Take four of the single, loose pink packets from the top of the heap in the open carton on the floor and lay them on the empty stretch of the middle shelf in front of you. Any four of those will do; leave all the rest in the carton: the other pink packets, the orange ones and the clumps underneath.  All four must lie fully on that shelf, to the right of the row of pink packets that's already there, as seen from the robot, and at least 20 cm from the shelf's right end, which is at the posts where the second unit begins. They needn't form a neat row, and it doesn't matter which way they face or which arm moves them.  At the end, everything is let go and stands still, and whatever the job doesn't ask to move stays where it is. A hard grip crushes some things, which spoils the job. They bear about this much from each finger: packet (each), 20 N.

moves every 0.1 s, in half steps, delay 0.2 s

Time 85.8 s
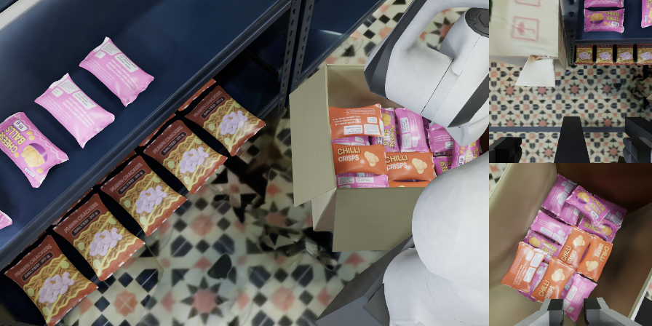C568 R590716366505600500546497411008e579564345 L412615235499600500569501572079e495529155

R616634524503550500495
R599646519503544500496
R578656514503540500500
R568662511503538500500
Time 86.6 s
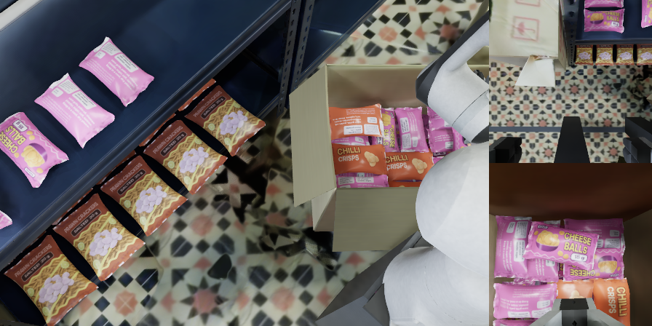C568 R623752369505600498504498400000e601599348 L412615235499600500569501572079e495529155

R512558506503510500500
R506530508503508500500
R505512507503506500500
R503500505503506500500
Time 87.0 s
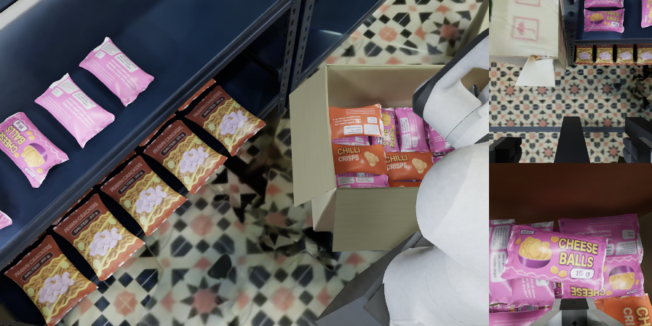C568 R626765369505600498499498400000e602613347 L412615235499600500569501572079e495529155

R502498503501506502500
R501498502501506502500
R500500500
hold
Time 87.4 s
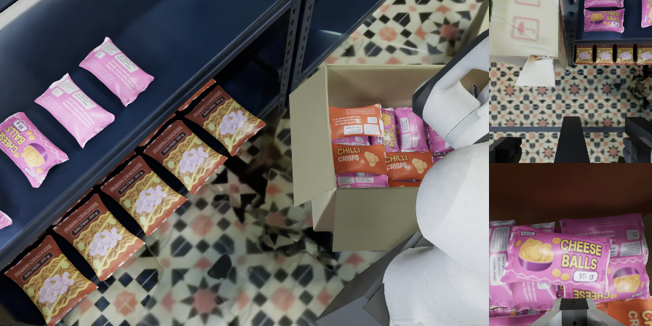C568 R626766370505600499498499400000e602614347 L412615235499600500569501572079e495529155

hold
hold
hold
hold
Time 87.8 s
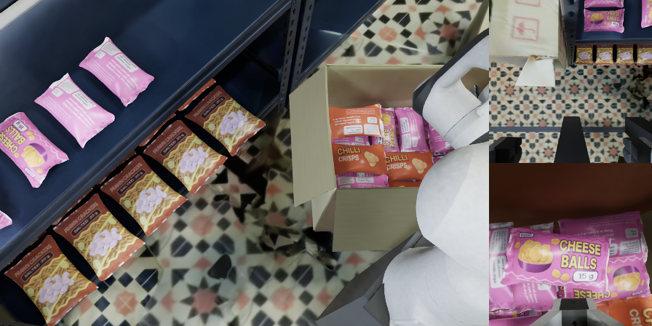C568 R626766370505600499495499400000e602614347 L412615235499600500569501572079e495529155

hold
hold
hold
hold
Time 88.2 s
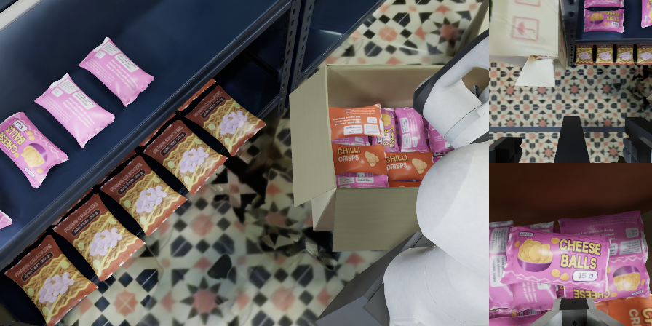C568 R626766370504600499496499400000e602614347 L412615235499600500569501572079e495529155

hold
R516506499
R532512497
R547520494
R558528492
R546540492
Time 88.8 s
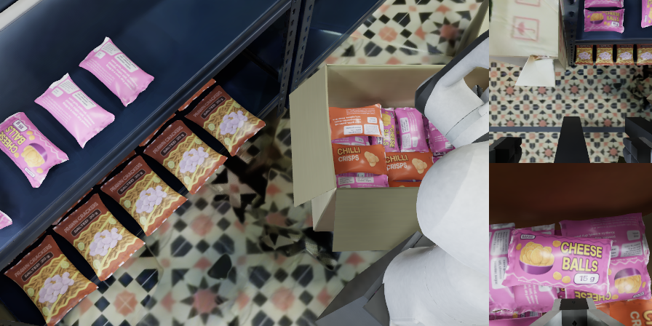C568 R628766370504600500496500400000e603615346 L412615235499600500569501572079e495529155

R530550494
R512554496
R503556498
R502548499
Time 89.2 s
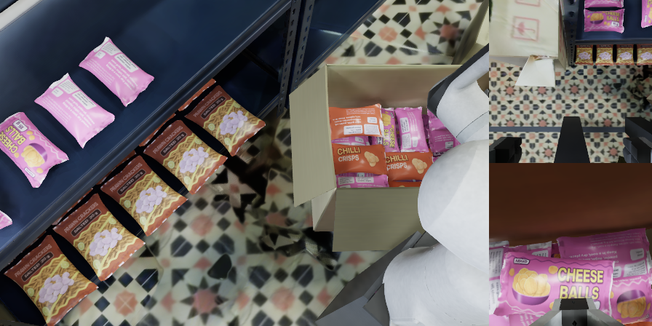C568 R634769369504600500495500400000e606618344 L412615235499600500569501572079e495529155

R503540500
R500526503
R494516502
R483510500
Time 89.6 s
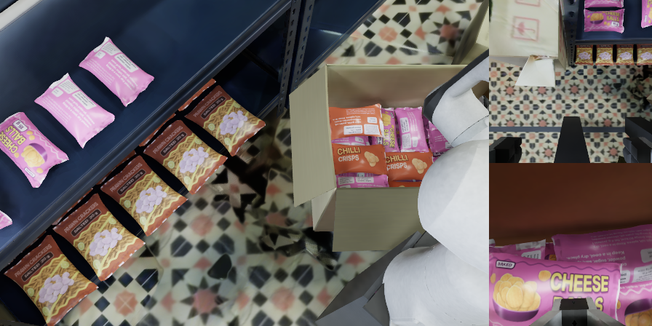C568 R634775368504600500495500400000e605624343 L412615235499600500569501572079e495529155

R470506499
R456506496
R444506490
R436504486
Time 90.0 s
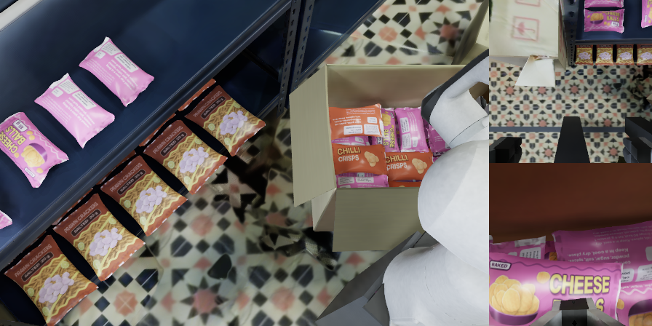C568 R632776369503600500495500400000e605625343 L412615235499600500569501572079e495529155

R433504481
R432502479
R432502479
R450500481
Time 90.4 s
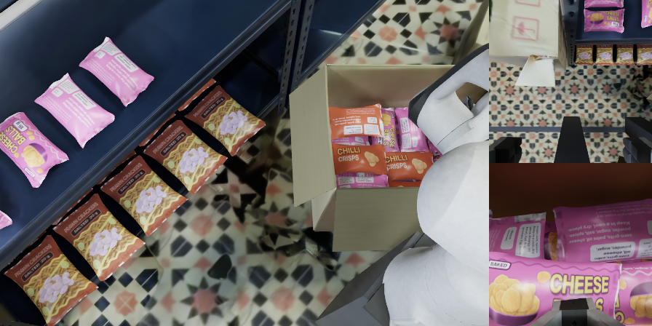C568 R625777369503600501498501400000e602625344 L412615235499600500569501572079e495529155

R470498485
R486482488497504495500
R495466489498504494500
R501462494498472497515
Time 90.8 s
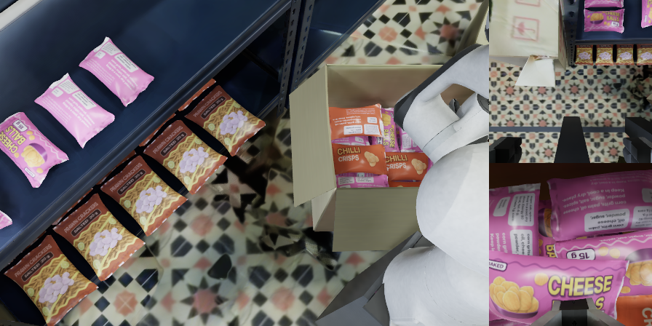C568 R618777368503600500498500400000e600625346 L412615235499600500569501572079e495529155

R503460500496438498515
R505462507496408501527
R509464506496396501515
R509466503494392502527
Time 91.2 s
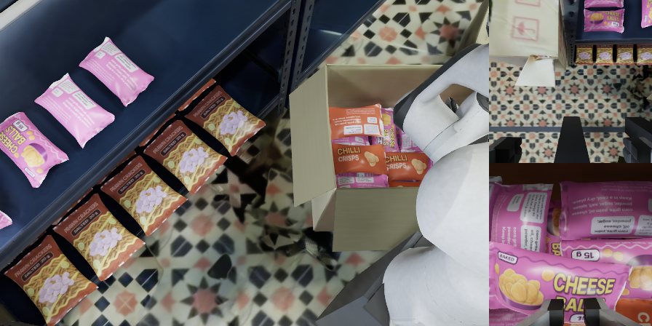C568 R618775368504600501514500401018e600623346 L412615235499600500569501572079e495529155

R510468500492390503515
R510470500492388503527
R508470501492388503515
R508470501492388503527
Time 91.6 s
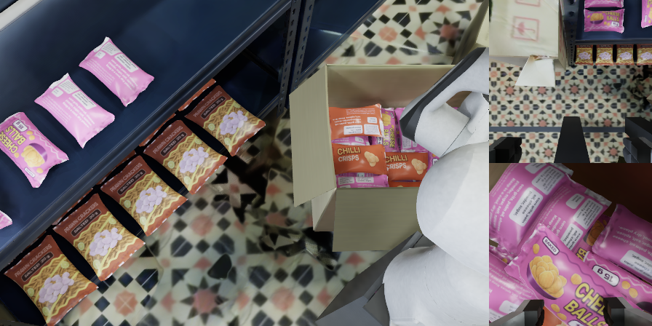C568 R620773371503600502564500423049e602621345 L412615235499600500569501572079e495529155

R507470500491390504515
R505474497492422503511
R503478493494454502500
R501484492496478501500
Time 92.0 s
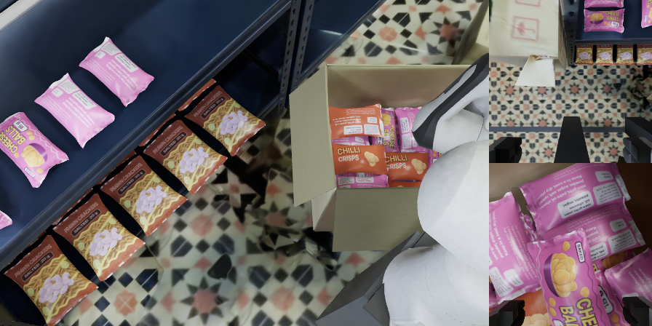C568 R621771373501600502595500468078e606619344 L412615235499600500569501572079e495529155

R496488488496488501500
R496488488496492501500
R496488488496494501500
R496488488
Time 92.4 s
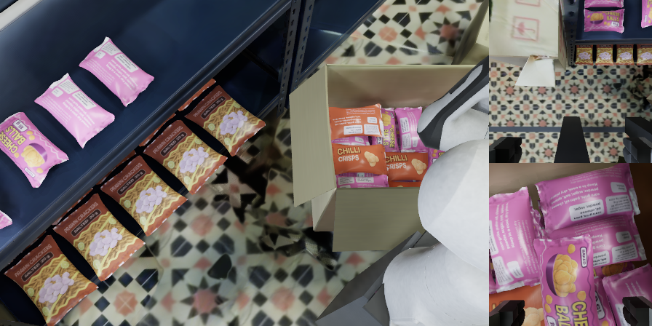C568 R622770374501600501598500480078e607617344 L412615235499600500569501572079e495529155

R498488490
R498490494
R498494497
hold
